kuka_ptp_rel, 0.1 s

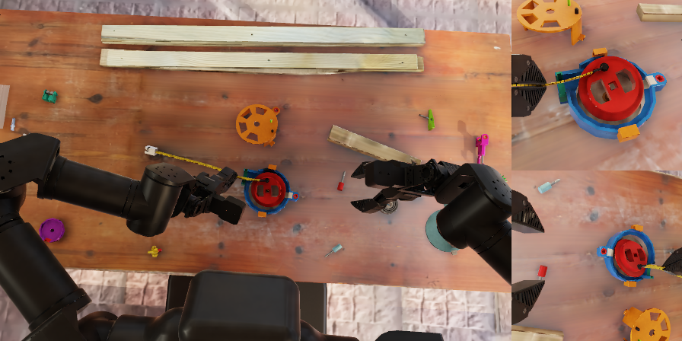R joints -70 -92 77 -133 -34 34 61, 340 -253 125, 0 42 -91, 100 0 0, 59. L joints -105 44 -126 -141 44 56 8, 370 59 42, 48 -32 -82, -78 28 -56, 2. Camera 141 -22 1122, 22 2 -97, 7 -100 0

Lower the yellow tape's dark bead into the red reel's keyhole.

R: GRIP(60.4)
L: PTP_REL {A1 0.02, A2 -0.08, A3 0.07, A4 0.06, A5 0.06, A6 0.04, A7 0.07}
L: GRIP(0.0)
